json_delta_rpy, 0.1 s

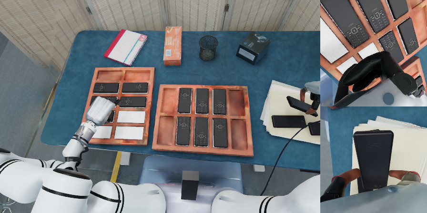R 400 -442 98, -31 21 -93, 95 -2 -32, 55, tips -6 86 129, -14 136 147, -18 83 83, -33 84 73, -48 86 62. L 343 324 118, 30 -19 -94, 81 -46 35, 66, tips 12 82 131, 27 137 147, 33 80 94, 46 78 77, 62 74 66. Camera 3 2 889, 43 15 -89, 9 -99 -12

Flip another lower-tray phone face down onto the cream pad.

{"right": {"position": {"x": 1.6, "y": -13.5, "z": -3.9}, "rotation": {"roll": -2.5, "pitch": -1.1, "yaw": 0.5}, "grip": 0.31}, "left": {"position": {"x": 1.8, "y": 8.7, "z": -5.0}, "rotation": {"roll": -0.5, "pitch": 2.1, "yaw": 2.1}, "grip": 0.74}}
